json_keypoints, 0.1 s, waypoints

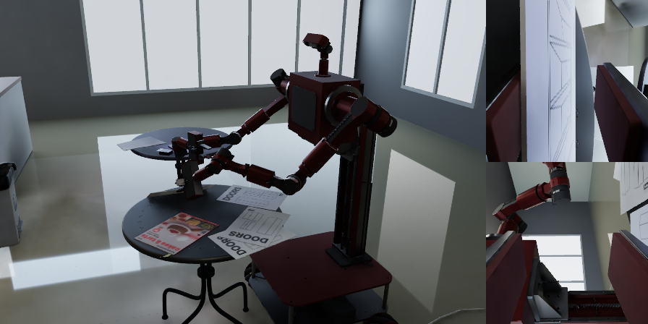R 461 -258 192, -36 93 1, 0 1 -100, 40. L 647 -92 106, 37 -75 -54, -1 -59 81, 30. Camera 988 1677 873, -32 -88 -34, -94 34 0
{"right": {"points": [503.8, -370.0, 190.4, 460.8, -258.3, 221.7, 460.6, -257.8, 161.5]}, "left": {"points": [602.8, -1.3, 170.7, 647.0, -106.5, 126.0, 647.4, -76.9, 85.2]}}

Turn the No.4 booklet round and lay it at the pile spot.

{"right": {"points": [503.9, -369.8, 191.2, 460.8, -258.0, 221.5, 460.8, -257.7, 161.7]}, "left": {"points": [601.1, -1.2, 156.3, 646.6, -114.3, 122.8, 646.6, -67.3, 58.6]}}
